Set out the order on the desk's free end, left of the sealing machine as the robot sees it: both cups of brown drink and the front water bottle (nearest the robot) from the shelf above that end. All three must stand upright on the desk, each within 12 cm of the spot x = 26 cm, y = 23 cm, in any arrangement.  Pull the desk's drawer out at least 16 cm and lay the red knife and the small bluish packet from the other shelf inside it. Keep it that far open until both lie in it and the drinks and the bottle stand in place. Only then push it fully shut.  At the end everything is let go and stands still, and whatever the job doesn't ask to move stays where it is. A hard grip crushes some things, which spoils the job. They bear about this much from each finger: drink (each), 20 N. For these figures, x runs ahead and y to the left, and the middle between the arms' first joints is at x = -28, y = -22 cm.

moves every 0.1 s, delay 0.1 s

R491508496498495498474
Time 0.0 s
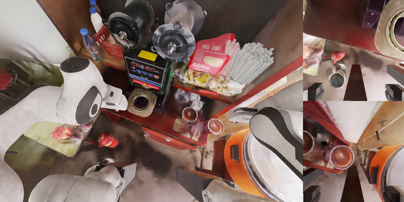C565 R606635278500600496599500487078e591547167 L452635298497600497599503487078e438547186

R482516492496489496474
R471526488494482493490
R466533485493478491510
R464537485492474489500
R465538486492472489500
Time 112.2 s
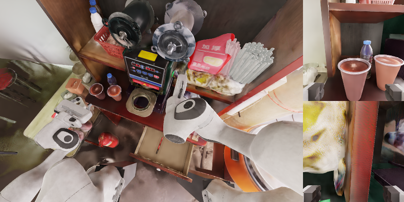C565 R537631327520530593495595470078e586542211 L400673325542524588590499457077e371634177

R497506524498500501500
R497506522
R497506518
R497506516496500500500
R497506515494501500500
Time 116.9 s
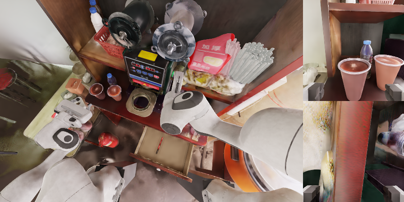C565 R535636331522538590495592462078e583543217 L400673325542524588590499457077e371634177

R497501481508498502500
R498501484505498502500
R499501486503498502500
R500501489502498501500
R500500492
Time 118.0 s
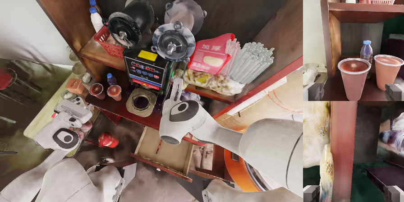C565 R534637325521532593496595469078e583543214 L400673325542524588590499457077e371634177

R501482500
R501482501
R501483501
R501483502
R501483502
R501484502
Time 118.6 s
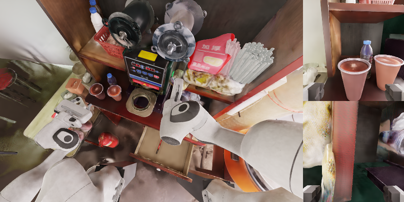C565 R534636325520532593495595469078e584543213 L400673325542524588590499457077e371634177

R501487502
R500492501
R500498500
hold
R499503500
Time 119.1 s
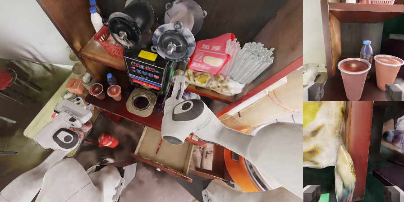C565 R534631325519531593495595470078e586542211 L400673325542524588590499457077e371634177

R499502501
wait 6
R500503509
R500504515501501501500
R499504516
R499504517
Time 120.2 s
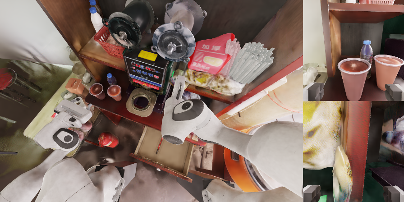C565 R535632325520531593495595469078e585542211 L400673325542524588590499457077e371634177

R500504516
R500503514
R500503512
R499504509
R499505507
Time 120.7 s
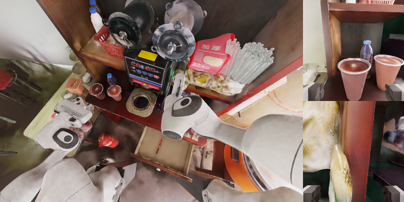C565 R535634330521531593495595469078e584543215 L400673325542524588590499457077e371634177

R499507506
R499508505
R500509505
R500507505
R500504505
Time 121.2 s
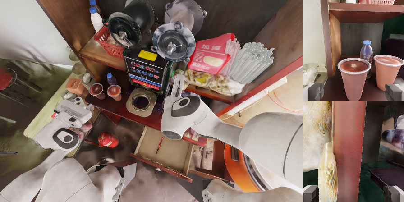C565 R535636330520531593495595469078e583543216 L400673325542524588590499457077e371634177

R500503505
R500502505
R500502505
R500502505
R500502503
